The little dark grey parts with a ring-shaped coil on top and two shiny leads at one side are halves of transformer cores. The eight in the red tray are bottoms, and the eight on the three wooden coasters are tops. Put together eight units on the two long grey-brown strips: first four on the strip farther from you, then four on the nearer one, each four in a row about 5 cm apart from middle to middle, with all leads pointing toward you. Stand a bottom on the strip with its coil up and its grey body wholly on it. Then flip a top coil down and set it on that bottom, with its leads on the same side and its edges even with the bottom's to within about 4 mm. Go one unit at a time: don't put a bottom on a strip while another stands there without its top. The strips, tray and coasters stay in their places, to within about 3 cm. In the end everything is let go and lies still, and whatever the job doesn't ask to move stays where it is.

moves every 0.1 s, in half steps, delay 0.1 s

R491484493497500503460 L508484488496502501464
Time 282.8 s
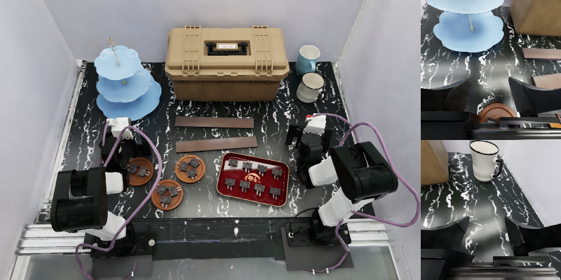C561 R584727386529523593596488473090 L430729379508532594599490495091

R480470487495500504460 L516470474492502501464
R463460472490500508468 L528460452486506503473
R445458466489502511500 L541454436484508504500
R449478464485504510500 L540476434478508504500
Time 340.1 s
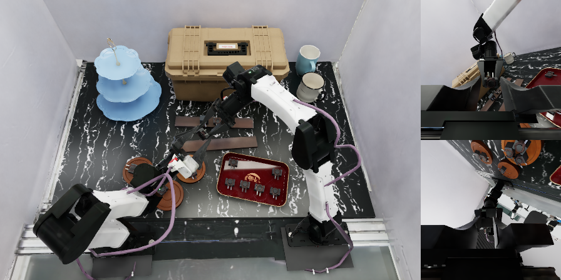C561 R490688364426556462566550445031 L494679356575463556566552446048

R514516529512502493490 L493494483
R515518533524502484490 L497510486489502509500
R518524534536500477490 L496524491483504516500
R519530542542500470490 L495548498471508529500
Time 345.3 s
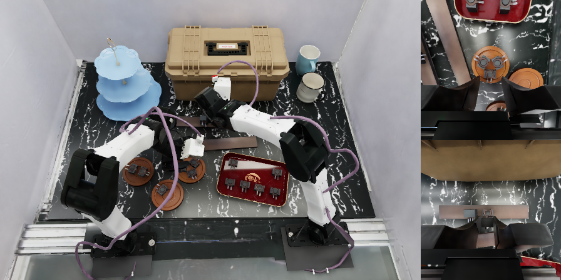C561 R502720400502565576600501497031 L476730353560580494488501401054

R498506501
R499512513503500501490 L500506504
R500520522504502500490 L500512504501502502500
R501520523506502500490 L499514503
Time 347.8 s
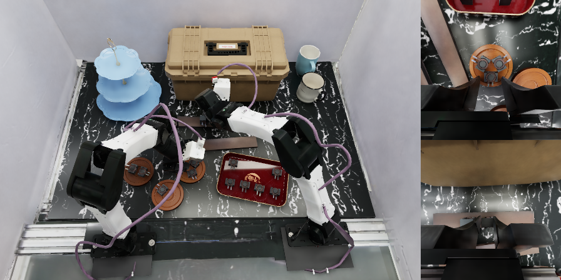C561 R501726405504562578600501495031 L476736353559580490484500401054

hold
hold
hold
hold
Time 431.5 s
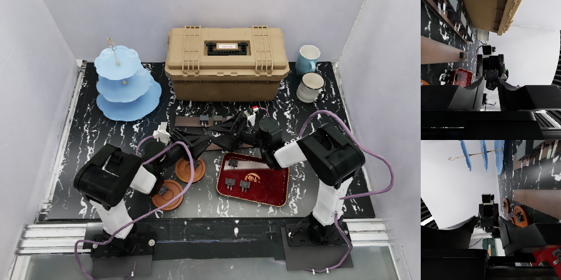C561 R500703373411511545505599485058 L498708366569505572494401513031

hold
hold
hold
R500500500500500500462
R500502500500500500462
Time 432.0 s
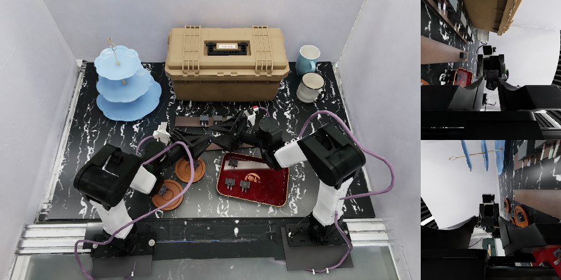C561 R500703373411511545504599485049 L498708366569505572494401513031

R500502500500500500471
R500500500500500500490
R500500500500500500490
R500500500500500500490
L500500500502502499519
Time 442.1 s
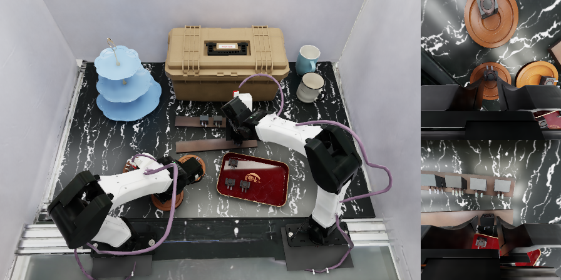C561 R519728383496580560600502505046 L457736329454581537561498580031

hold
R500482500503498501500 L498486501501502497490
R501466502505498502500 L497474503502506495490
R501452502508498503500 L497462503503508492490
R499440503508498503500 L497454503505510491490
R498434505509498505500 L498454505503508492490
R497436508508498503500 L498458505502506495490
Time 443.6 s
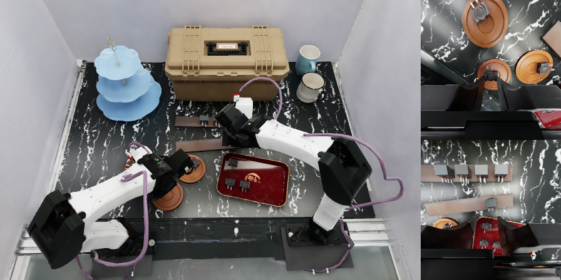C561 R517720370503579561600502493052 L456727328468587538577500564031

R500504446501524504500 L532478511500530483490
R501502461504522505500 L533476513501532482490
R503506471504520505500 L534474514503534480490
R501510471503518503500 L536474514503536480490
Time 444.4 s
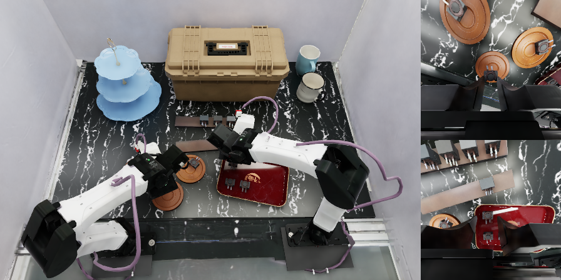C561 R517725361511579560598502479052 L459725326485592537591498541031

R497514497 L538470515509542479490
R495514498 L540470514509542479490
R493514499 L540472514511544478490
R493512499 L535474516510534481490
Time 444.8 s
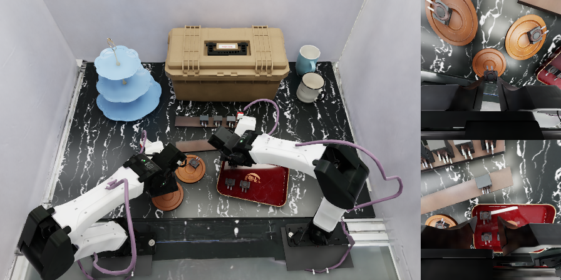C561 R518726361511579560598502478052 L462724326496592538597494525031

R491510499 L530478516510524483490
R491508499 L524482516509514486490
R493506499 L522484517510510487490
R493506499 L520484518510506487490
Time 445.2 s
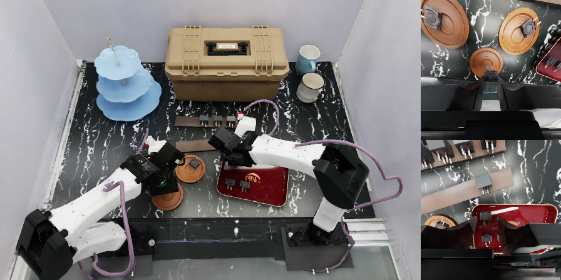C561 R518727361511579560598503478052 L463723326501592538598492518031

R493506499 L520484518510506487490
R495506498 L517484515509504490490
R496504500 L513488512508502493490
L507494508505502496490
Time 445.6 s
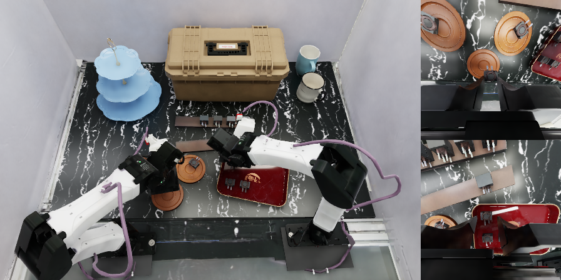C561 R517728360511579560598503478052 L465722328506591541598487515031

L504496505
hold
hold
hold
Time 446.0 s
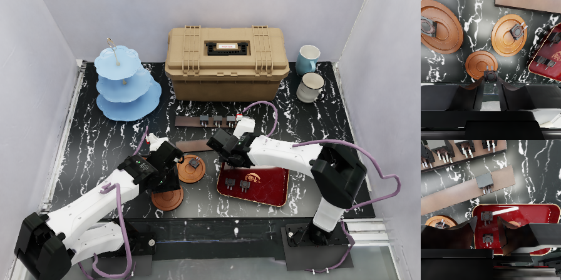C561 R517728361511579561597503478052 L466721328507590542598486514031

hold
R499508498
R499516496497500499500
R500522496495502498500
R500526494495502498500
R500522494
R498518494496502500500
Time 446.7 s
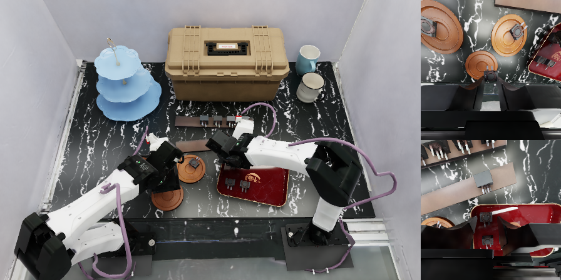C561 R517731361513579559597501477052 L466721329507590542598486514031

R497518493
R497518493
R495516493496502501500
R498510494
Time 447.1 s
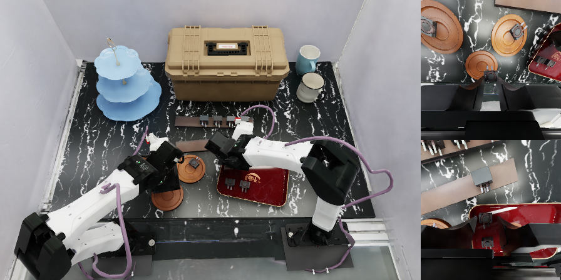C561 R517733360514580559597500476052 L466721329507590542598485514031

R499506496
R499502496
R499502496
R499502496
R499502496
R499502496
R499502496
R499502496
R499502496
R499502496
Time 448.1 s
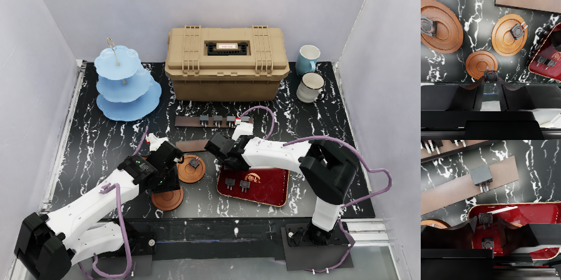C561 R517734360514580558597501475052 L466721328507590542598486514031

hold
hold
hold
hold
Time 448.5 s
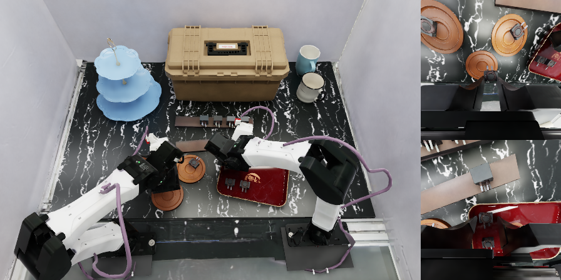C561 R517734360514581558597501475052 L466721328507590542598486514031

R500500500500500500468
R500500500500500500468
R500500500500500500476
R502500499500500500490
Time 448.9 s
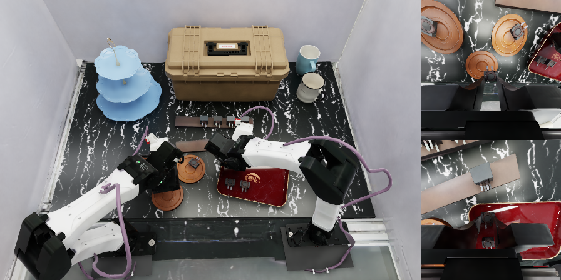C561 R517734360514581558597501475031 L466721328507590542598486514031

R502498499500500500490
R502500499500500500490
R501482502503498501490 L502498499501506497490
R501466502504496500490 L506498498501512497490
R501452502507494501490 L512494497506528493490
R501438502508494503490 L520492496508542493490
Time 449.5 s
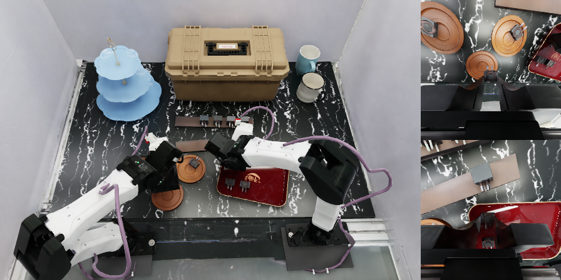C561 R517734360514581558597501475031 L465720329508590543598485512031

R499430503508494503490 L528490495511552489490
R499432503506494500490 L532492494513558488490
R491434516506490498490 L536496492515560490490
R484432530506486498490 L535500490516562491490
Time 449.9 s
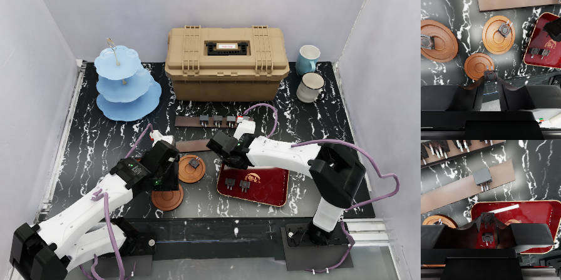C561 R517728359512580559597503476031 L468716329522586546597480489031

R473432556506476500490 L535502490517560493490
R468438575504470500490 L537502490519560493490
R474452571504472499490 L533504491514548492490
R469466579503470497490 L535504490517548493490
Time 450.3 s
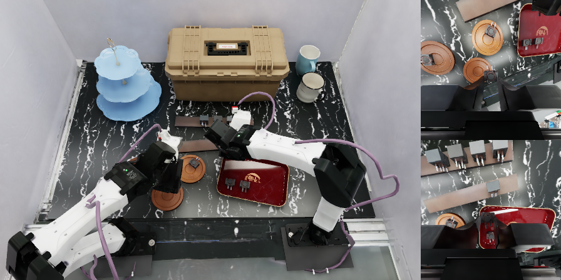C561 R513720366506579561599504485031 L471715329534581547592481466031

R461476580503464497490 L535502490519550493490
R460476572502468499490 L533506491515544494490
R461486565505472502490 L536502488519548493490
R469498558505476502490 L540498488522550491490
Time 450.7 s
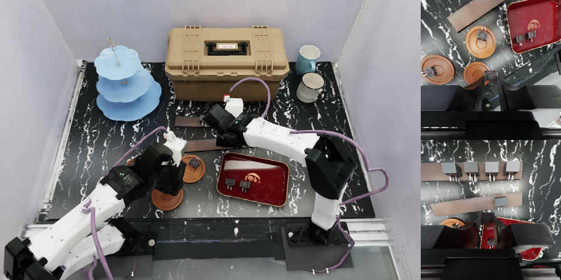C561 R510720374501580560600501497031 L473713330543577547585483451031

R475512545506480504490 L544498487527556491490
R478522537506486504490 L547494488530560490490
R481520529507490506490 L548492490533560491490
R487522522507494506490 L548492490535560490490
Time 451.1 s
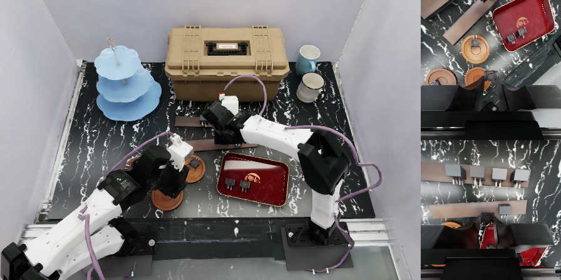C561 R507724377497580560600501504031 L476711329554570547573488433031

R492526518503496503490 L549492487537560490490
R493524516 L550490486539560491490
R494514517 L543494489529546491490
R495510515503498501490 L541492490529544491490
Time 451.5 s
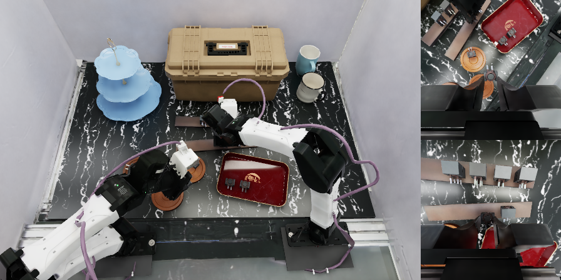C561 R507729377497581559600501505031 L480709329565562544556499417031

R495508515 L539494491527540491490
R493510516 L539496489527540491490
R495508515501500502490 L538494487529540491490
R495508515 L540494486530540490490
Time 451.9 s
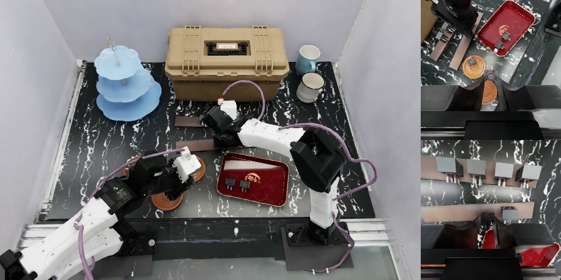C561 R507731377497581559600500505031 L483708329571556542546508412031

R497508514 L540494486531540492490
R495504515 L535496486523534493490
R495500515 L530498488515526494490
R495498515 L524502490509520494490
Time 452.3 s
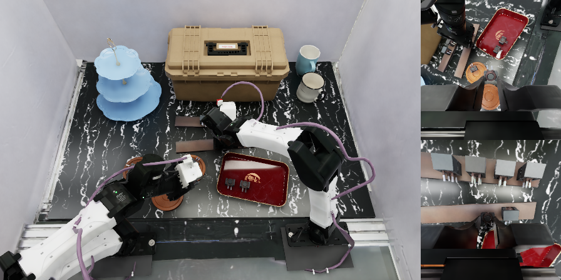C561 R507732377497581558600500505031 L485706329576550540536518409031

R497496514 L522506489504516494490
R497498514 L521508487504516494490
R497498514 L519508488502514495490
R498498512 L517508489502512495490
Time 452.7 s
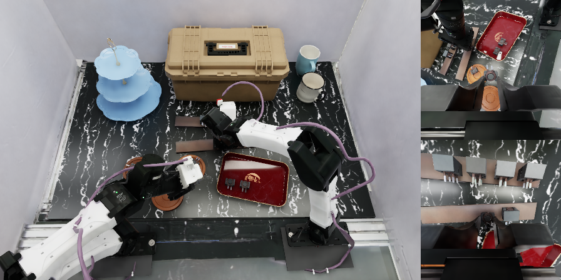C561 R507732377497581558600501505031 L486707329578549538533519408031

R499498509 L514500492500508496490
R498498505 L509498496
hold
hold
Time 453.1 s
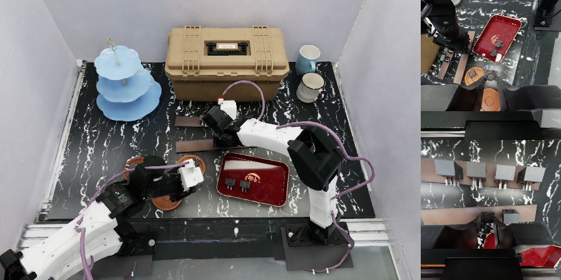C561 R507732379496581559600502504031 L488706328581547535530519407031

L498504501
L498506501
L498504501
L498502501
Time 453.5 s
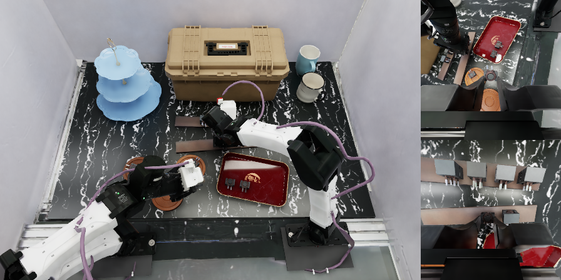C561 R507732378496581559600501505031 L488706328581547535530519407031

L498502501
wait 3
R500498500500500500517
R500498500500500500517
R500498500500500500515
hold
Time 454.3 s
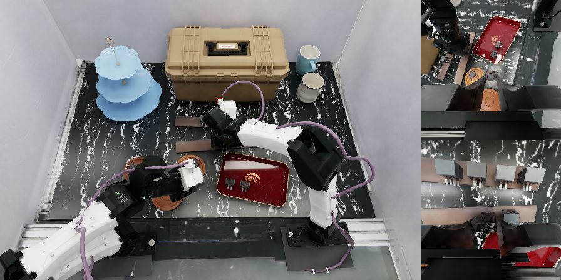C561 R507732378496581559600501505047 L488706328581547535530519407031

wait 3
R499476503503500501500 L500500500506502500490
R500456504508498503500 L502496499514506498490
R500438504508498503500 L508494499529512497490
R501424504508498503500 L514488498543518495490
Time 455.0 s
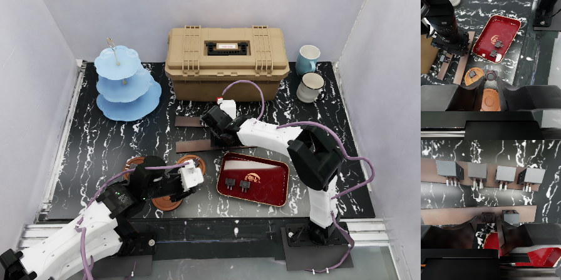C561 R506731379496580559600501505047 L488707327581547535528520406031

R501416504506498504500 L522474502555520491490
R501418504506500504500 L528462506562522488490
R508430493503498507500 L532458511564522487490
R512440482501496513500 L532456511566520487490
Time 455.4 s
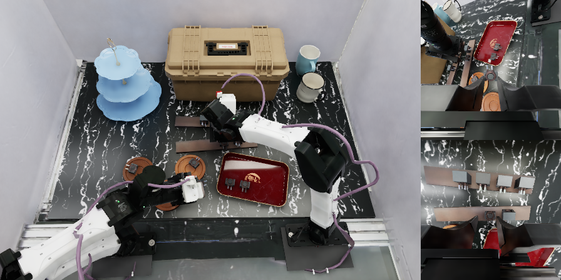C561 R505722380494579561600503506047 L491707326586538534518540410031

R519440462500490526512 L532452511566520487490
R522440448500484539512 L532448509567520484490
R524440432499480546509 L532446509569522483490
R515434429500478554500 L531446507569522483490
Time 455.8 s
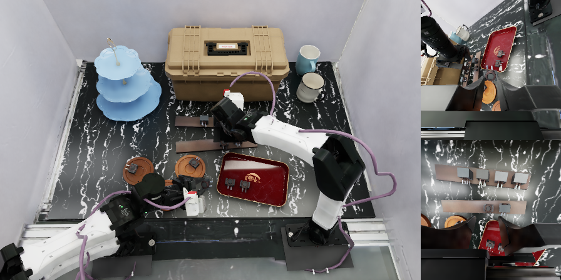C561 R511715373482579559598515510058 L496704326591527532510561421031

R506432429502476558500 L532446504569524483490
R504434423502474558500 L535442497568526481490
R503436421502474558500 L536444494566528482490
R503436421500474558500 L535446490567528484490
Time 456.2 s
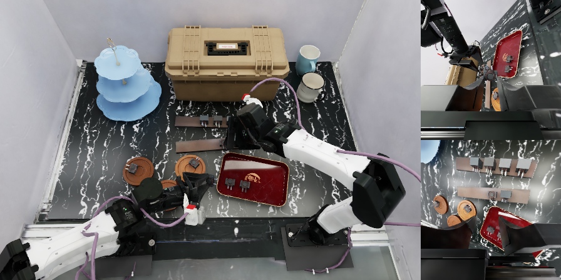C561 R515706361458571556590538519058 L499700327595514529506579440031

R503436421500474558500 L534442488568530481490
R504436419498474559500 L534440488568530481490
R503436417498474559500 L532440487570528481490
R504436414496474560500 L530438488570528481490
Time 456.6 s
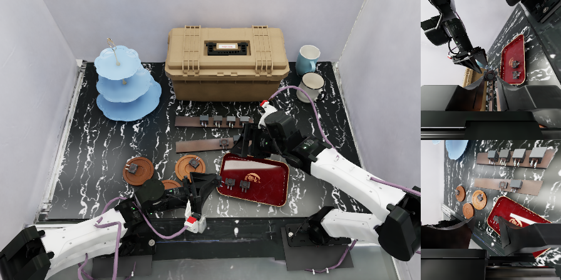C561 R520697350437558552576559527058 L505698325598506517501592460031

R505438412496474560500 L525438488571526478490
R505438412496472560500 L523434488571528478490
R507438409495470558500 L523436487571528478490
R508436408495470558500 L520438485571528478490
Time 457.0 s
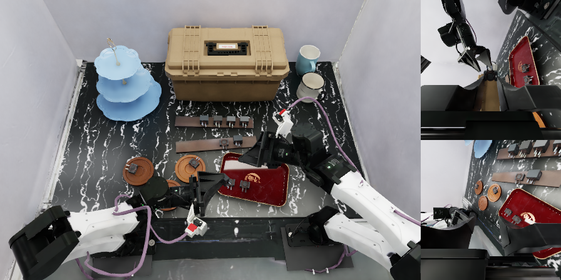C561 R524688339420539545556576533058 L510695325600500506501599484031

R508440413493468559500 L521436483571528478490
R508446417493468557500 L523432482573528477490
R498456432493470548500 L522428485574528475490
R490464444495474541500 L521428487574528475490
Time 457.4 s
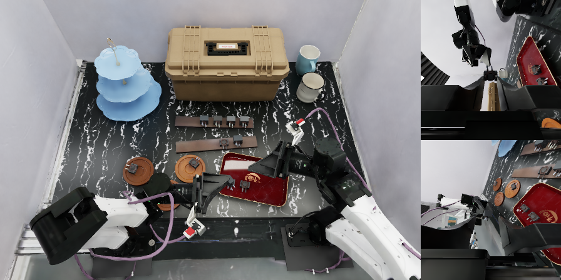C561 R528680329409516538531587537058 L514692323600496492505600509031

R481476463496480527500 L515440490565524478490
R474486474499486518500 L510450487555520482490
R473490481500488511500 L504458490540514486490
R474496489500492506500 L500468494528508489490
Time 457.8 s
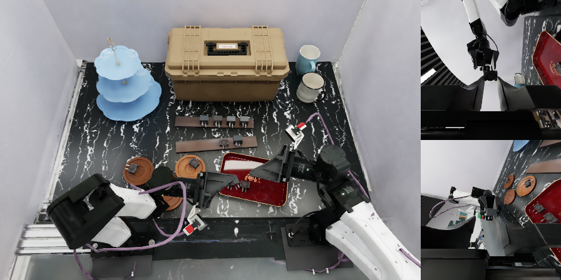C561 R526677324405507529519590538058 L516687321598493480513594530031

R475508497497496503500 L500476500518502491490
R473512498496498501500 L500478504512500493490
R477510496 L500482506509500494490
R480510497496500501500 L500482506509500494490
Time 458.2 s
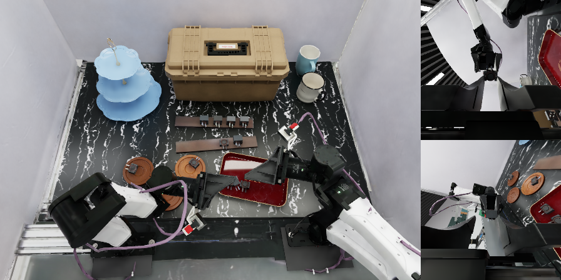C561 R522678323404508526518591538058 L516686320597492478515593534031

R482510499496500501500 L500484506507498495490
R480510497 L500488506505498496490
R484510498496498501500 L500496504
R483508496
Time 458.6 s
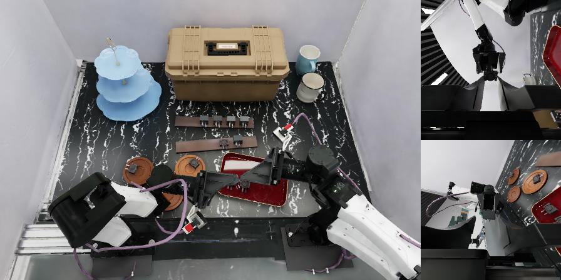C561 R520679322404509525518591537058 L516684320597490478518591537031

R483508496496498501500
R485506495
R490504496
R496500500
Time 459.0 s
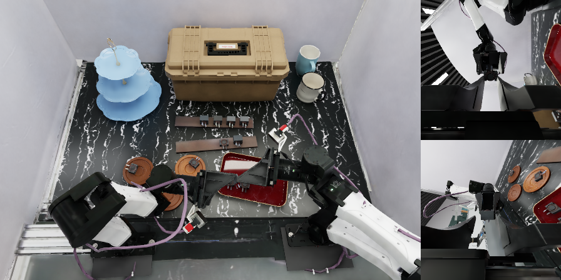C561 R518680322403511523519592535058 L516684321597490478518591537031

R497496497
R497496497
R497496497
R497498497
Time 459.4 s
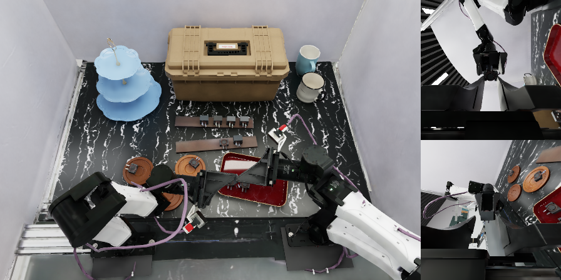C561 R518680322403510524518592535058 L516684321597490478518591537031

hold
hold
hold
hold
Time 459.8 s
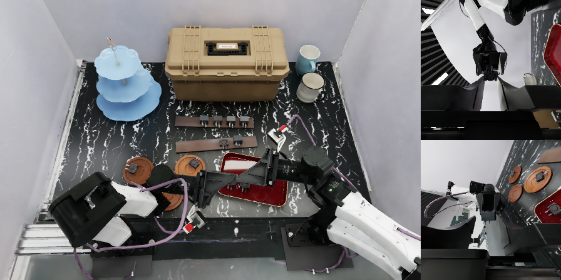C561 R518680322403509524517592535058 L516684321597490478518591537031

hold
R500502500500500500462
R500502500500500500462
R500502500500500500472
